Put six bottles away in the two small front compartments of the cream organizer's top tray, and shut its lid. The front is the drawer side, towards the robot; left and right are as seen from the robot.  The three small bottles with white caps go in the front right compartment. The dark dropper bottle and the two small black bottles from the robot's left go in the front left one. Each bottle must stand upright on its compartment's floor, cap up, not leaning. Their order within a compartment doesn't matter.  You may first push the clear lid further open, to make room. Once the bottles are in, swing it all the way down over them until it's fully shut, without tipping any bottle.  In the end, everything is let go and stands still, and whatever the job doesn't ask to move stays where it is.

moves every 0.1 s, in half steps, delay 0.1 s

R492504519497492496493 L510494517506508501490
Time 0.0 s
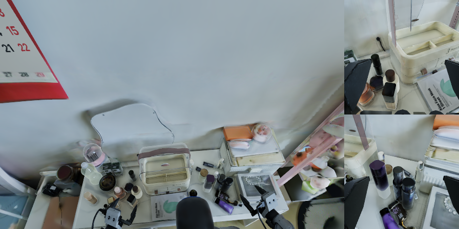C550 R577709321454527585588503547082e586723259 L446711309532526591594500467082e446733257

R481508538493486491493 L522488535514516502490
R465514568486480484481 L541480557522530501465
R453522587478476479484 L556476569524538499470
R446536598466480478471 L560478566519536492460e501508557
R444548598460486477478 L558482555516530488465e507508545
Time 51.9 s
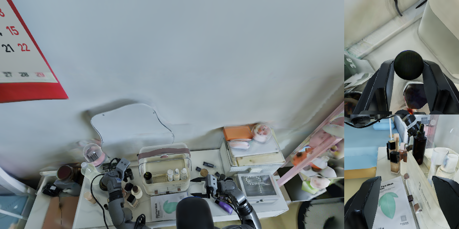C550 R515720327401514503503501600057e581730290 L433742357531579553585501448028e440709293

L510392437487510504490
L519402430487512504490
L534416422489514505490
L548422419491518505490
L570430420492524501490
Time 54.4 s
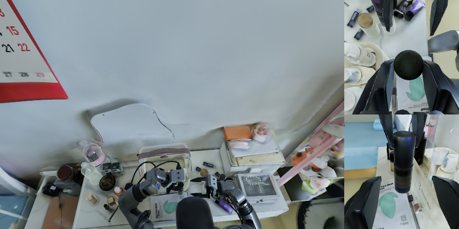C550 R515720327401514503503501600057e582729290 L505715328564577503506499400029e449698305

L500498502
hold
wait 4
Re520476500
Re536452500
Re544434501
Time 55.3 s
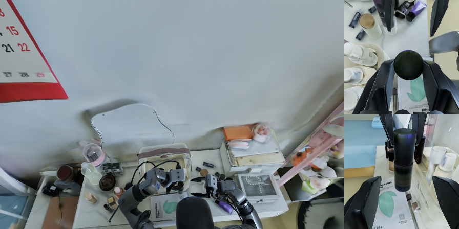C550 R515721328401516504504499600057e583727290 L505715328564577504506500400029e449699305

R496496500e530450504
hold
R501496504
R505498505
R503500504
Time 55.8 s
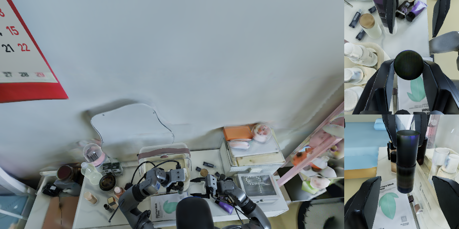C550 R515720327401514502502500600057e587721291 L505715328564577504506500400029e449699305

hold
hold
hold
hold
hold
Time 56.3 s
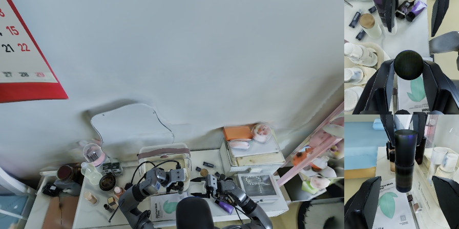C550 R515720328401514503503500600057e588720291 L505715328564577504506500400029e449699305

hold
R478504501500500498494
R454508500500500500494
R438514498500500498495
R438520498
R452518500
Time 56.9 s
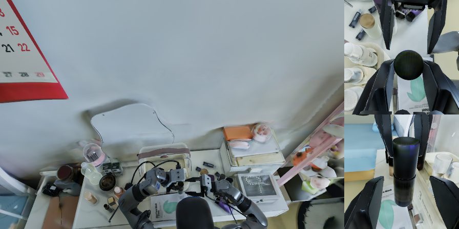C550 R506720328401513503503500600051e584722296 L505715328564577504506500400029e449699305

R464516500
R480512500
R490508499 Le497492496
R498506500500500500460 Le497492496
R498502500500498500460 L502502496
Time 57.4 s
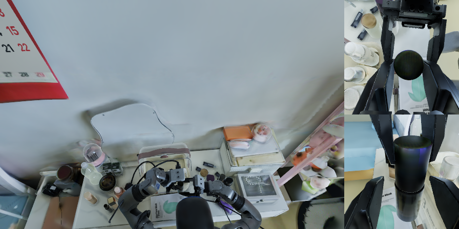C550 R501722328401514503504500600043e581724299 L504715329564576505507501400029e448698305

R498502500500498500464 L504502497
R498500498500500500470
R498500498502500500470
R498500498502498500470
L502498498502502500514
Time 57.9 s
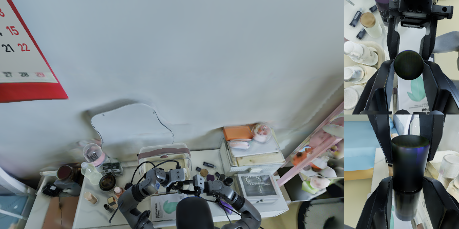C550 R501723328401515504504500600031e581724299 L505716328564577504507500400029e448698305

L502498498502502500514
L500498500502502500511
L496502501
L496502501
L498502502
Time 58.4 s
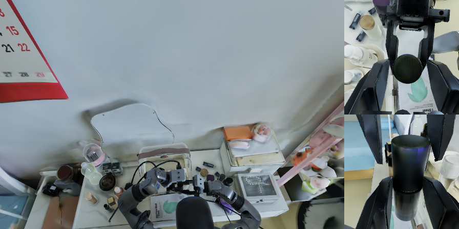C550 R501723328401514503503500600031e581725299 L505715328564576504505501400041e448697305

hold
L486482500
L476464499
L468460502500490486500
L468472500497484473500
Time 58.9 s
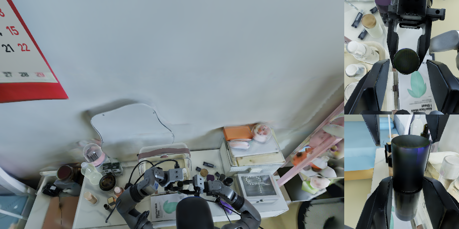C550 R501723328401514503503500600031e581725299 L501711328565576506508501400041e445697301

L460480497499474462500
L454480496505468456500
R485492506501510506490 L440490493509458463495
R468486512503520510490 L430494493514452469494e459536388
R441478521504534519490 L410510493513446490493e471528388
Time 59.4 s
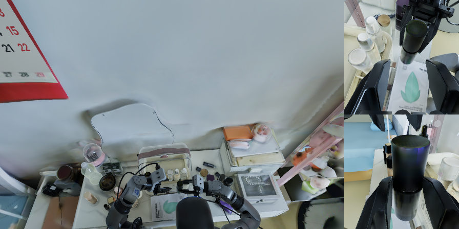C550 R500722329401512506506499600031e579726300 L489713328577559522534491406038e438705288

R424476529506544521490 L398516496513446506500
R411478537504550517490 L389514503512450516500
R408484543503554508490 L378520509507452521500
R422500543499552496490 L372520511501458522500
R440516543494552487490 L368520510500464520500
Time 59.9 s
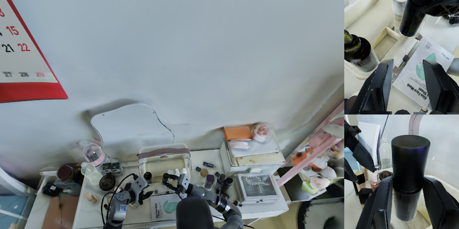C550 R481715337408497540540500592031e561734304 L466721326560563549567493426033e434711269

R461526538490548483490 L362518505498470518500
R472526531488544482490 L361520501496476518500
R483528524488538482490 L360526493490484519500
R486526518488534484490 L363532485485490520500
R488528515493520489490 L368546472479496522500
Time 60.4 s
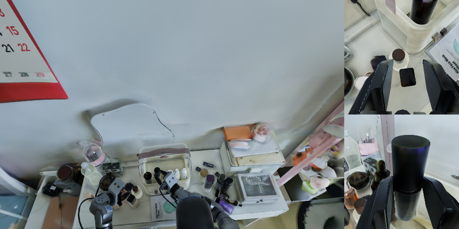C550 R473719345429512570570501571031e543735306 L434727326541573555581499441033e434707264

R489530511499508494490 L374556462475502523500
R493518505 L391558454473506523500
R492506497 L405560450473510523500e501462540
R493500491 L431552453476508517500e502478534
R495500491 L451540458480506512500
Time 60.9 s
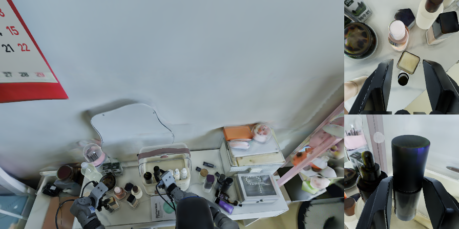C550 R473723348433514573574500567031e541735305 L411737319530586542578503438033e434702270

R495500491 L474534467483502506500
R495500491 L485524472483500504500
R495498493 L494512483490500503500
R497496494 L497504492
R497498496 L497502494
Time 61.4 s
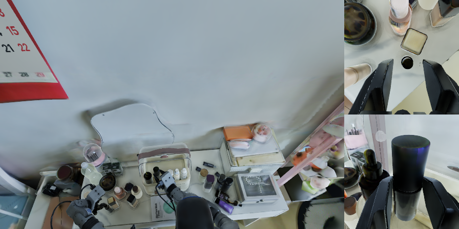C550 R472723347433514573573499568031e540735305 L409741316529589536578501437033e434702273

L497500494
L497500496
hold
hold
hold
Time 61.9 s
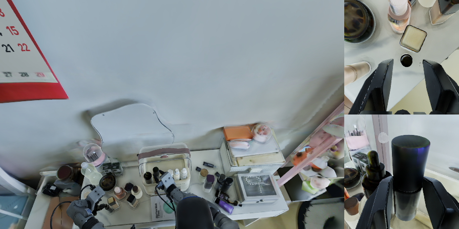C550 R472723347432514572573500568031e540735305 L408741315529589535578500437033e434702273

hold
R502510500 L502516502
R502518500 L502532502
R502524500 L503552504
R502526502 L503562506
R500528504 L502558502
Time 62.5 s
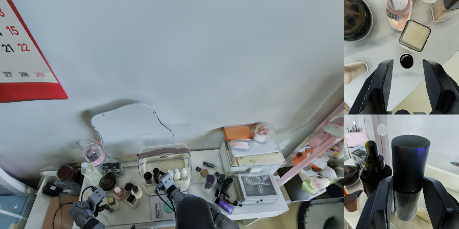C550 R472726347433514573573500568031e541736304 L409747315529589535578500437033e434705273

R499530506 L498544500
R501532508 L498532498
R501530506 L498528498
R500524504 L500518500
R500518502 L500510500
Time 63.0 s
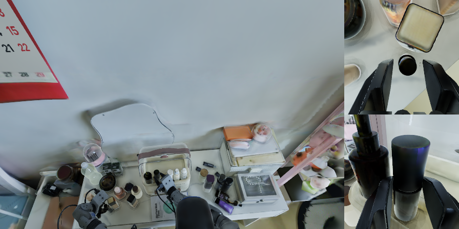C550 R472733348433514573573500568031e543738302 L408755315528589535577500437033e435709274

R502510502 L500506500
R502504502 L502504500
R502500502500500500514 L504504500500500498468
R502500500500500500508 L504504500500500498468
R502498500500500500506 L503498504502500498483
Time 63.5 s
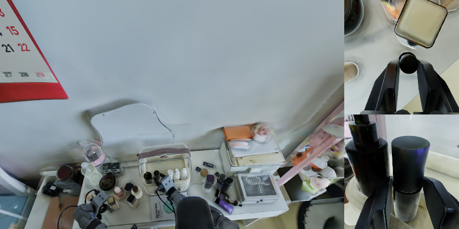C550 R472735348433514573573500568035e544738301 L408757314528590534578500437018e435710274

L501500504502500500484
L501500504502500500484
hold
R512498485 L492480499
R524492469 L486462496
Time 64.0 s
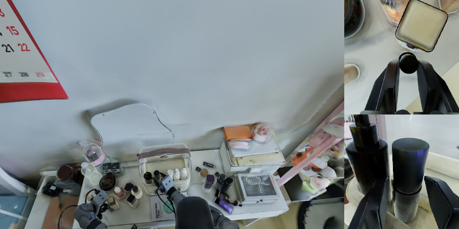C550 R472735347433514573573500568039e544738301 L409756316528589536578501437018e435709275

R524488449502496500500 L485438490
R516488435502490502500 L488426484494498501490
R513488441507474507500 L492430499493494505490
R514488449511460511500 L494438517495492509490
R528484453510448515500 L490444531487486521490
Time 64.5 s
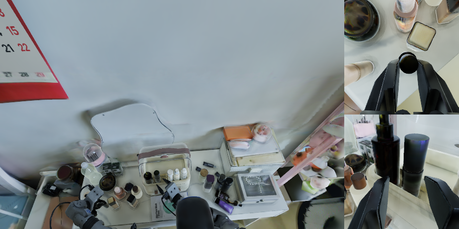C550 R478733338427511567567498574039e553740297 L406741317526589538579502439018e435703276

R536476450506440519500 L488440545487480527490
R568466456504440515509 L499444540482480528490
R589454461503442510509 L512450534483482526490
R606444471500448504508 L541456529484492518490
R611438481498452500500 L559454527488498515490
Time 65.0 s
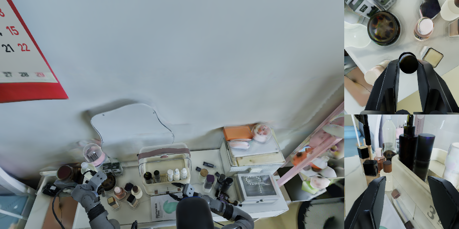C550 R495729328404506527527498596048e577729295 L409724329507593536584514447018e436697280

R604440493497462496500 L585462514491506509490
R595446501497470492500 L606472507492512503490
R570458507497482492500 L623478499492522497490
R551468510497490494500 L631478496495526493490
R529480510 L629492482489530491490
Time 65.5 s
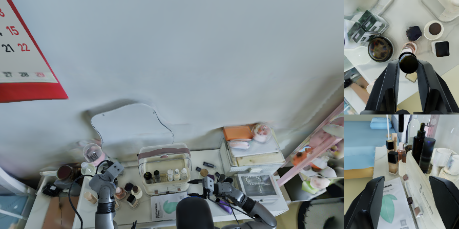C550 R512721327401514504504499600049e590713292 L429713332507592538578518440018e437690278

R517490510 L628496477489532491490
R509496509 L622496473489532493490
R509498511 L620490472491534493490
R507498511 L624482475493538491490
R507498511 L626484475493542491490
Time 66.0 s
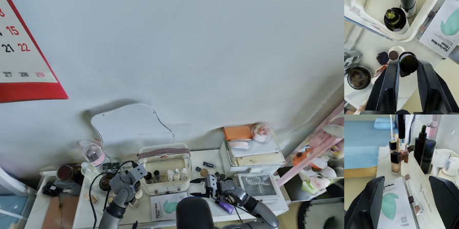C550 R514719327401514502502499600049e591711292 L457709327524592530561510421017e438684279

R505498509 L631490482497546492490
R503500504 L634494488499548490490
R502500502 L633508498499548488490
L630514508502548486490e541492574
L615518516502542486490e542498566
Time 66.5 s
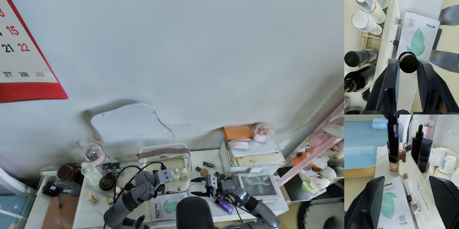C550 R515719328401515504504500600049e591711292 L486710324538592513529501404017e444681292

L602520523501536488490
L574520523501524492490
L554510521505516493490
L528500516505508495490
L515494510504504497490
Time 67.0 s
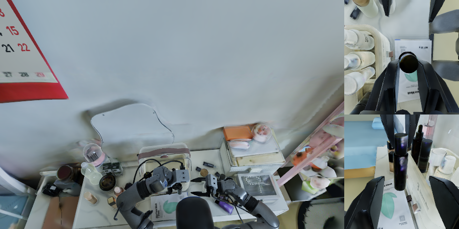C550 R515719328401515504504500600049e591711292 L503716327545589502507498400017e451682303

L507492509
L505494507
L505494507
L505494507
L503494506
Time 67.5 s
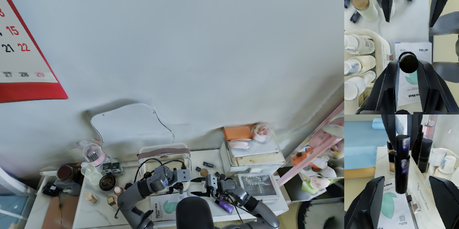C550 R515719328401515504504500600049e591711292 L504716327546589502506498400018e452683304

L501496504
hold
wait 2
R480504502500500500493
R458508501500500500493
R444514499500500500495
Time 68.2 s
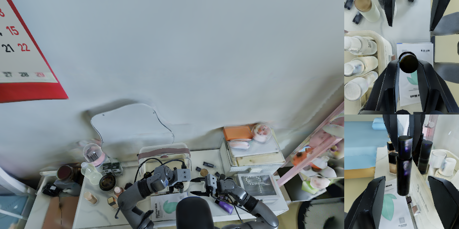C550 R513718328401513504503499600046e590712293 L504715328546589503506500400018e452683304

R444520499
R456518501
R466516500
R482512500
R490508499
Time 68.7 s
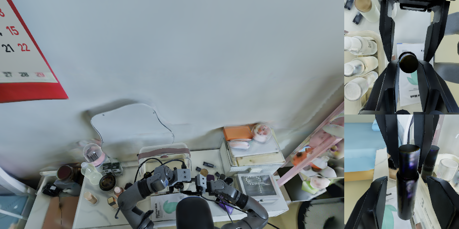C550 R503720328401513504504500600043e585717300 L505715328546589503506500400018e452683304

R496506500500500498460
R496504498500498500460
R498502498500498500473
R498502500500498500478
R498502500500500500478
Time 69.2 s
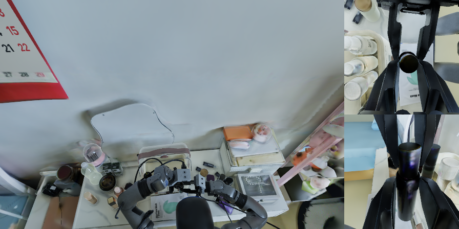C550 R502721328401514504504500600023e585717300 L504715328546589503507500400018e452682304

R498502500500500500478
L502500500500502500514
L502500500500502500514
L502500500500500500511
L496502501
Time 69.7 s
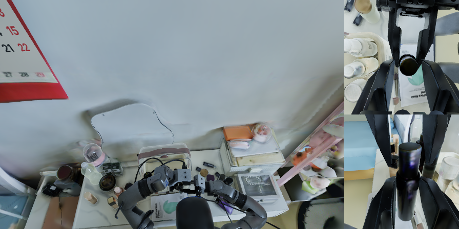C550 R502721328401514503503500600023e584718300 L505715328546589503505500400030e452682304

hold
hold
hold
L490482499
L484462498
L475430507510498485500
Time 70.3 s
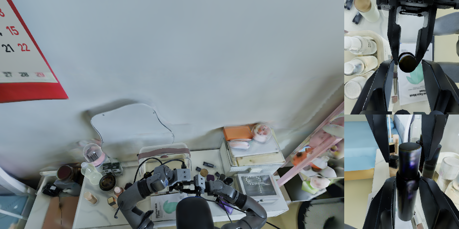C550 R502721328401514503503500600023e584718300 L504713328546589503506500400030e452682302

L468410512516496470500
R489494507503508506490 L458400527524496455493
R476490513506516515490 L457396539531500445493
R457482525511532524490 L438408549533500442485
R444480533513544528490 L421418551533502442489
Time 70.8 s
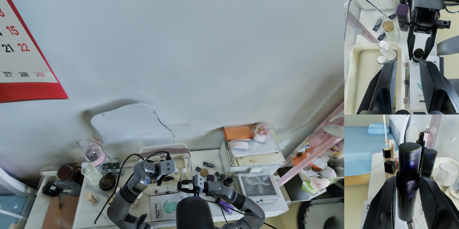C550 R499720330401508510510498599023e582721301 L494694333569570517513510401021e445682294

R433478538513552526490 L406432547535500444489
R433482540511556522490 L396440544535498444494
R441494537507554509490 L405454539535494448491
R453504537502552498490 L417464540536490454495
R470516529494546487490 L446480534532488468500
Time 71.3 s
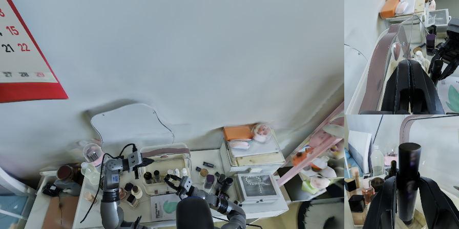C550 R484715339415489551552497586023e564733303 L470684346589529535528525407000e439690289

R479518522490540485490 L468490530527486477500
R488518515488536482490 L489498523522488485500
R487514508486532486490 L498502520520488488500
R489516507484530486490 L505496509513496494500
R491514507484528486490 L510490501508500497500
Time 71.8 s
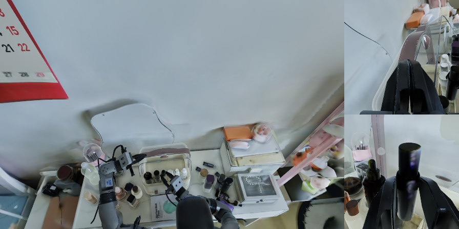C550 R481717343431501572572499569023e551735305 L465685352587514548541532415000e438694288

R495516509484528486490 L508488497504502497500
R495516507486526486490 L506492497
R493522507491516491490 L504492497
R491528509497506494490 L504492497
R492520503 L504494497
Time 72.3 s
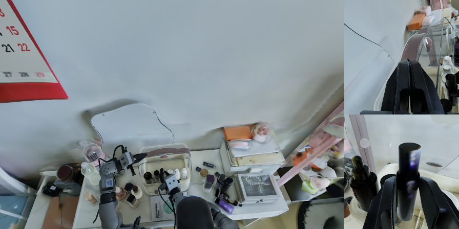C550 R480720346446514583584501554023e541735305 L466685352587513548542534416000e438694288

R492508499 L502496496
R493500493
R495500493
R493498493
R493498493
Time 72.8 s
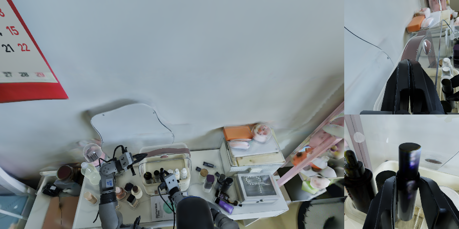C550 R480722347447515584585500553023e541735304 L466684351587512548542534416000e438694287

R495498493
R497498496
R498498498
hold
hold
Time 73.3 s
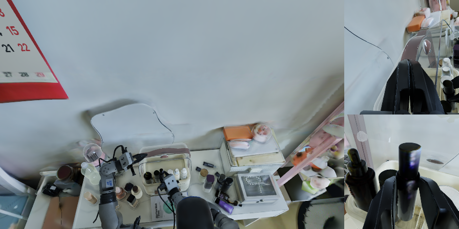C550 R479722346447515583584499554023e541735304 L466684351587512548542534416000e438694287

hold
R500508498
R502516498
R504526499
R504530499
R502534498
R504538499
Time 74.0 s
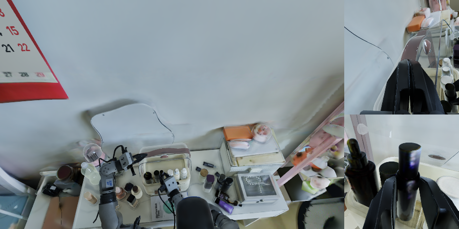C550 R479726346446514583584500555023e543737303 L466684351587512548542534416000e438694287

R504538500
R504536500
R502528502
R504524502
R502516502
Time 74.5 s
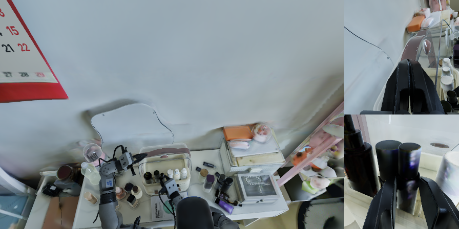C550 R479732345446514583584500555023e546739300 L466684351587512548542534416000e438694287

R504512502
R504506500500502500514
R504506500500502500508
R504506500500502498505
R504506502
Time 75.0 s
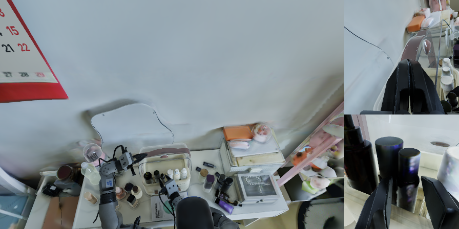C550 R479733345446513583584500554031e546739300 L466684351587512548542534416000e438694287

R504506502
R502506500
R512500481
R523494462
R525490447500494502500
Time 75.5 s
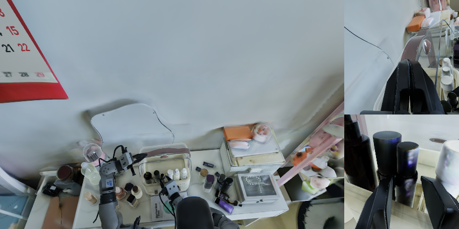C550 R482734343447515584584499554031e549740299 L466684351587512548542534416000e438694287

R521490442500488504500
R516492454498470504500
R511492463495454505500
R516490468491440507500
R520482466489434511500
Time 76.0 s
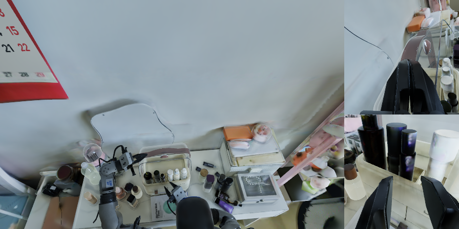C550 R487734335433516572573499568031e560739297 L466684351587512548542534416000e438694287

R547472465491434507500
R565462466495438505500
R590450469503444508500
R604438470509448511500
R603438480511460511500
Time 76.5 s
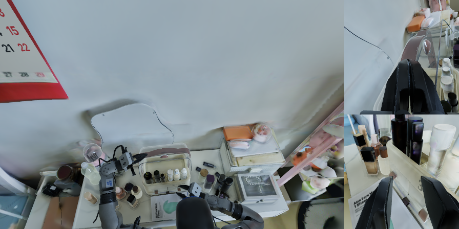C550 R505731327407519530531504595031e585722293 L466684351587512548542534416000e438694287

R592436489511470509500
R569448496509482507500
R552458500507490505500
R526470505505496505500
R513480508
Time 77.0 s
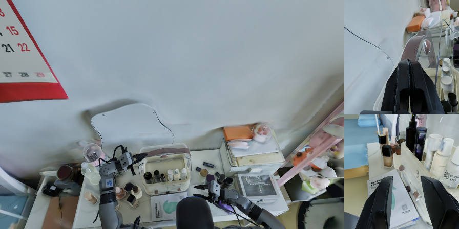C550 R519723325403516516516500599031e594708284 L466684351587512548542534416000e438694287

R505488507
R505492507
R503494506
R503494506
R503496506
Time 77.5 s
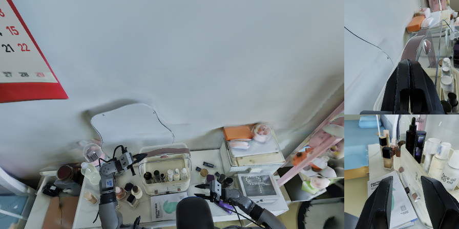C550 R520722325402515516516500599031e594707283 L466684351587512548542534416000e438694287

R503498504
hold
hold
hold
hold
